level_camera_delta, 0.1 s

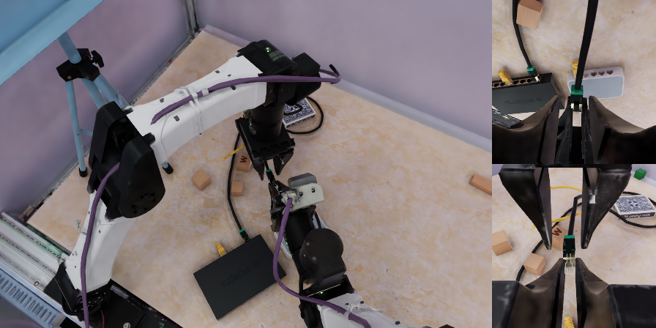R 58 645 301, -31 3 95, 95 0 31, 11. L 44 633 333, -2 100 -1, 94 2 33, 30. Camera 762, 0 88 48, 100 0 0

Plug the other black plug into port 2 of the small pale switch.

R499494499501499500489 L500502501500500501499
